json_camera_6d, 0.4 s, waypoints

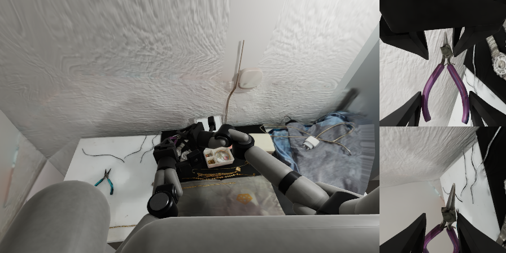R -33 34 702, -82 -9 56, 29 79 55, 34. L -72 71 665, -2 -49 87, 22 85 49, 53. Base. Camera 680, 0 -70 -72
{"right": {"position": [-0.033, 0.034, 0.702], "rotation": [0.495, -0.611, 0.618, 0.287, 0.786, 0.548], "gripper": 0.034}, "left": {"position": [-0.072, 0.071, 0.665], "rotation": [0.975, -0.199, -0.095, 0.220, 0.846, 0.486], "gripper": 0.053}, "base": [0.000, 0.000, 0.000]}

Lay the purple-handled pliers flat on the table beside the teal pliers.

{"right": {"position": [-0.028, 0.035, 0.698], "rotation": [0.483, -0.620, 0.618, 0.293, 0.780, 0.553], "gripper": 0.038}, "left": {"position": [-0.075, 0.072, 0.666], "rotation": [0.970, -0.219, -0.102, 0.241, 0.845, 0.478], "gripper": 0.012}, "base": [0.000, 0.000, 0.000]}
